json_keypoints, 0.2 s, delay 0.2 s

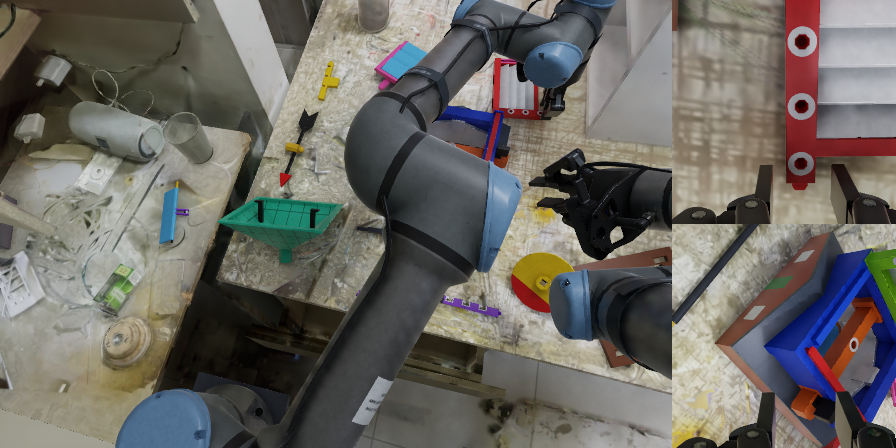R 468 -158 222, 36 53 -77, 56 53 63, 33. L 787 -201 31, 0 -5 -100, 100 7 0, 32. Camera 91 7 885, 36 21 -91, 23 -96 -13
{"right": {"points": [424.1, -221.8, 313.7, 452.9, -172.1, 205.1, 482.4, -144.1, 238.5]}, "left": {"points": [786.5, -195.8, 151.1, 813.0, -199.6, 31.3, 761.2, -203.1, 31.2]}}

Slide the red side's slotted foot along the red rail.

{"right": {"points": [424.1, -221.8, 313.6, 452.9, -172.0, 205.2, 482.2, -144.2, 238.3]}, "left": {"points": [785.5, -195.8, 141.4, 811.8, -199.5, 21.6, 760.0, -203.1, 21.5]}}
